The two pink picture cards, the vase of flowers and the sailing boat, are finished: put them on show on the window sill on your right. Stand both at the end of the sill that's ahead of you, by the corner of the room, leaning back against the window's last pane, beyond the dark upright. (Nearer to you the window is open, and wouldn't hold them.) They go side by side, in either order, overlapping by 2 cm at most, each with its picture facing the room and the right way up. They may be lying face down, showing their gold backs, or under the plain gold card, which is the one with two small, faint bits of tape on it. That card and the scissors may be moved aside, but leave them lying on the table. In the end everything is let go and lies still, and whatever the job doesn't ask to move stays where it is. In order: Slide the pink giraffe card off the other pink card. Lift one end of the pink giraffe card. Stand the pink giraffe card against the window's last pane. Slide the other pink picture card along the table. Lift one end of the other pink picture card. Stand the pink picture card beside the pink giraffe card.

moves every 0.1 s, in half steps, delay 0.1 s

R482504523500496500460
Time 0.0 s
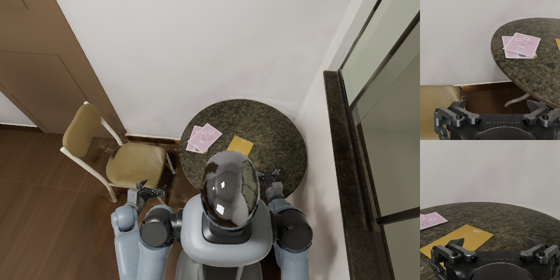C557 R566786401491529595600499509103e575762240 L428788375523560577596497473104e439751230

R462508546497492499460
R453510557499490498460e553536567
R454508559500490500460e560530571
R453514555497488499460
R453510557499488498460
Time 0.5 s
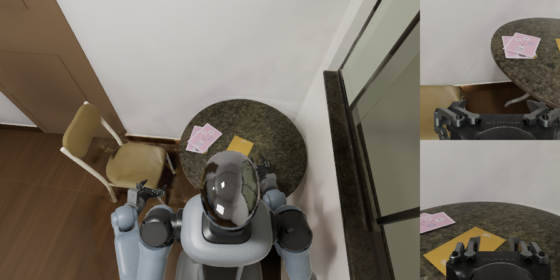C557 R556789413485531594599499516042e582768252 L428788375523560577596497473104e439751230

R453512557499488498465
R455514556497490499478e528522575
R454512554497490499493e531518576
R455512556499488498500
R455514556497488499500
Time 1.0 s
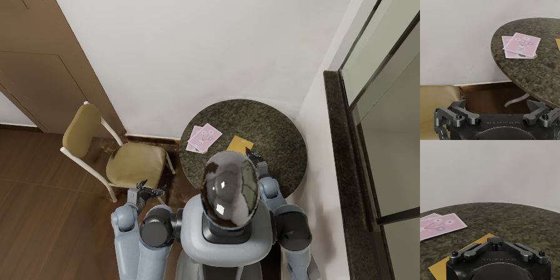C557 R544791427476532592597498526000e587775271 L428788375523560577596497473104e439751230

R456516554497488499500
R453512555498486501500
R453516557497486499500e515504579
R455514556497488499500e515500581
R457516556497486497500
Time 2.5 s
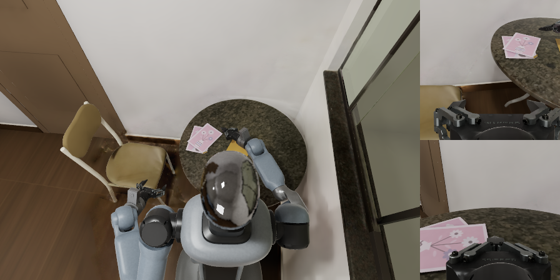C557 R511801468442540571577498564000e587770330 L428788375523560577596497473104e439751230

R481518521495484497500
R485510526497486499500
R485510519499488498500e501472544
R488512514497490499500e503474537
R495508510499492498500
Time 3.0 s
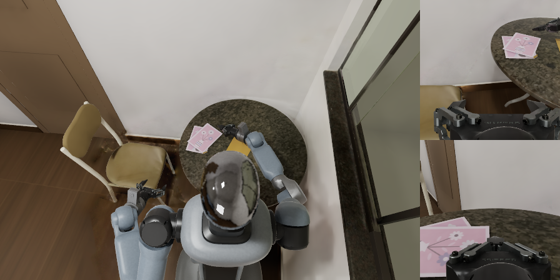C557 R506804473434541563569499573000e586765340 L428788375523560577596497473104e439751230

R499510509499490498500
R491512505497484497500
R492510509497484497500
R493510511497484499500
R497510505497490499500
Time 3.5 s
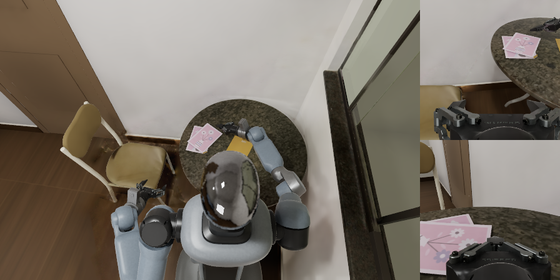C557 R504806475427543553558499581000e585759349 L428788375523560577596497473104e439751230

R501506504
R497504499
R497502499
R496500499e506494504
R496498499
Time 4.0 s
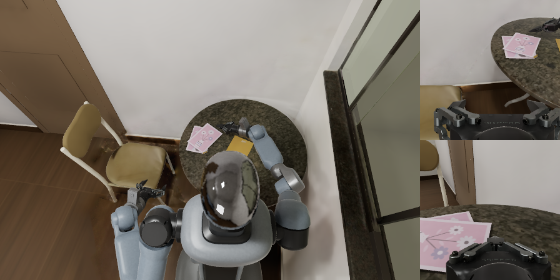C557 R504807476426544551556500583000e584757352 L428788375523560577596497473104e439751230

hold
R504500501
hold
hold
hold
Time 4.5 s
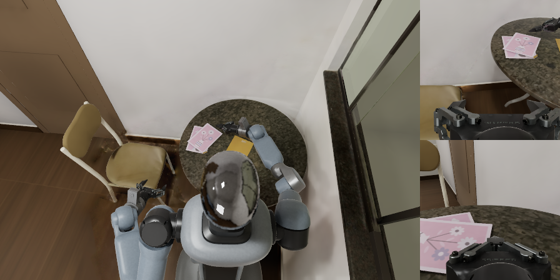C557 R504807476426544551556499583000e584756352 L428788375523560577596497473104e439751230

hold
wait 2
R502504499
R502510499
R502514499
R499514498
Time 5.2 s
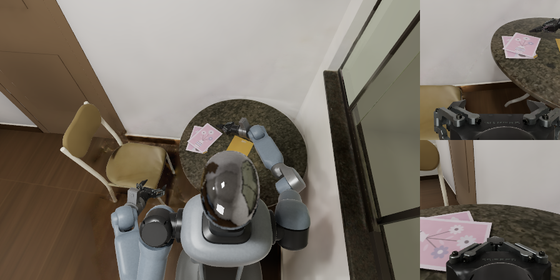C557 R505808476426544551556499583000e584756352 L428788375523560577596497473104e439751230

R495512497
R494514496
R494514496
R495516497
R495516497e501492508
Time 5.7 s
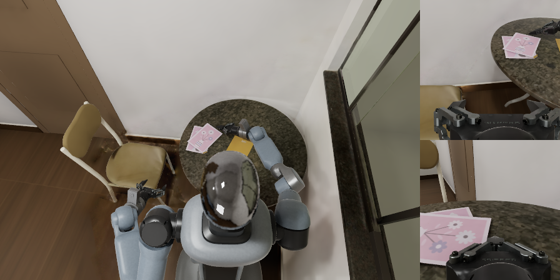C557 R505811476426544551556499583000e583757352 L428788375523560577596497473104e439751230

R495514497e502492508
R502514499
R504518499
R500500500500500500500
R500500500
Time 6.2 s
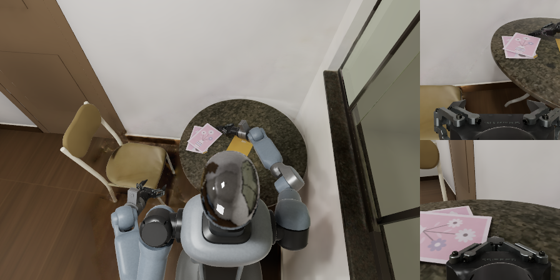C557 R504812476425543551556499583000e583756353 L428788375523560577596497473104e439751230

hold
hold
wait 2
R499496498 L503514522497498484460
R499492498 L504526545494496468460
R497494499 L502532554495496464460e440534555
